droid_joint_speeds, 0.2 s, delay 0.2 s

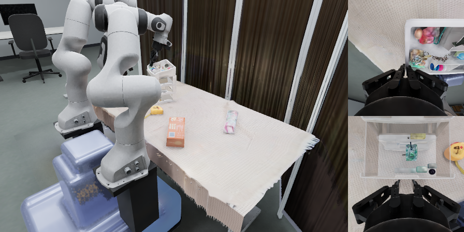R joints 53 36 11 -100 -33 134 64, 348 320 87, 27 -10 -96, -40 -92 -1, 34. L joints 7 23 -3 -97 12 99 -21, 561 337 221, -36 15 -92, -40 -92 1, 5. Camera -357 -892 650, 59 64 -49, 73 -68 0

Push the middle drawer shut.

[0.06, 0.03, -0.16, 0.03, -0.25, -0.02, 0.11, 0.60, 0.00, 0.00, 0.00, 0.00, 0.00, 0.00, 0.00, 1.00]
